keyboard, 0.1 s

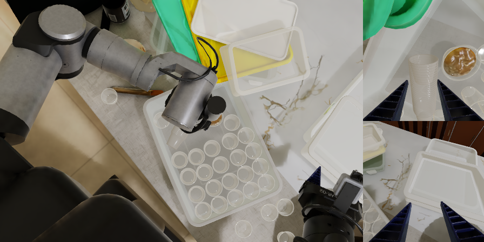R 336 789 -1, 36 61 70, 91 -9 -39, 55. L 17 939 152, 2 100 4, 86 0 -51, 55. Camera 965, 0 99 15, 100 0 0

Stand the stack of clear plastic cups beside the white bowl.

L> s1 x19
